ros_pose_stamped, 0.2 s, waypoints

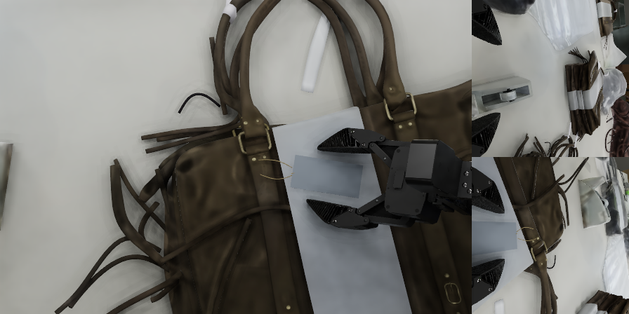R 354 -147 80, 20 81 -56, 96 -28 -7, 67. L 270 440 255, 75 -32 -58, -40 -92 -1, 92. Camera 288 -103 906, 12 7 -99, -7 -99 -8
right_pose: {position: {x: 0.3542, y: -0.1469, z: 0.0801}, orientation: {x: -0.716, y: -0.515, z: -0.359, w: 0.305}}
right_gripper: {position: 0.0667}
left_pose: {position: {x: 0.2700, y: 0.4398, z: 0.2548}, orientation: {x: 0.869, y: -0.184, z: 0.450, w: 0.089}}
left_gripper: {position: 0.0924}

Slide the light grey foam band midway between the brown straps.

right_pose: {position: {x: 0.3546, y: -0.1555, z: 0.0790}, orientation: {x: -0.718, y: -0.516, z: -0.355, w: 0.303}}
right_gripper: {position: 0.0664}
